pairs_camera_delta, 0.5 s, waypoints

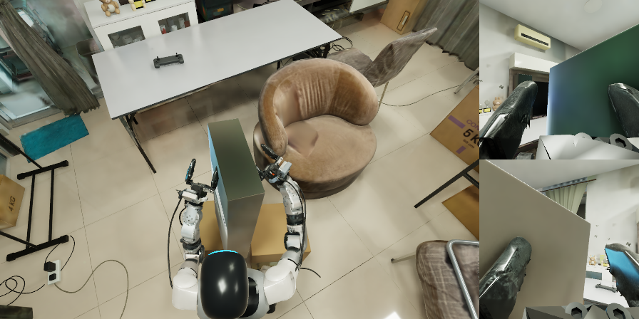R 60 -17 863, -69 -70 -19, 59 -69 41, 72. L -115 23 831, 25 -97 -6, 95 26 -15, 74. Camera 1887, -3 -55 -83

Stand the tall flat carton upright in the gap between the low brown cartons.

R: position x=-36 y=+26 z=-18 rotation rx=+5.3 ry=-3.8 rz=-6.0 grip=+5 | L: position x=+19 y=+13 z=-11 rotation rx=+2.7 ry=+4.1 rz=+8.1 grip=+3
